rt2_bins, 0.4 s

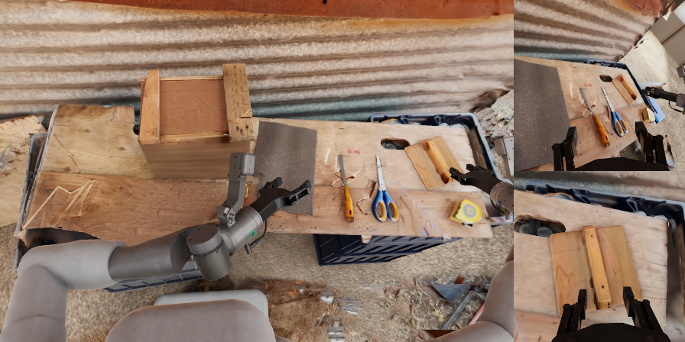R 466 -718 86, 72 1 -70, 14 -98 13, 45. L 380 -185 208, 63 -71 -31, -37 -63 68, 72. Camera 118 -10 889, 39 -13 -91, -6 -99 12

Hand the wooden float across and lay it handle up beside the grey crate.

0 128 128 112 125 129 130 98 128 128 128 128 128 128 0
